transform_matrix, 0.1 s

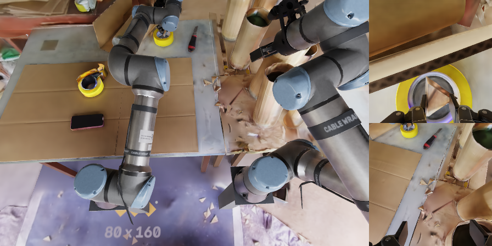R 351 -297 408, 47 17 -87, 34 -94 0, 87. L 912 72 67, 32 28 -91, 65 -76 -1, 36. Camera -159 -20 928, 45 -1 -89, -4 -100 -1
right matrix: 0.813 0.345 0.469 0.351 0.301 -0.939 0.169 -0.297 0.498 0.004 -0.867 0.408; gripper: 0.087
left matrix: 0.695 0.646 0.316 0.912 0.583 -0.764 0.277 0.072 0.420 -0.008 -0.907 0.067; gripper: 0.036

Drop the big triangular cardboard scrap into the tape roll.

right gripper: 0.088
left matrix: 0.694 0.644 0.322 0.914 0.585 -0.765 0.270 0.074 0.420 0.001 -0.907 0.063; gripper: 0.056
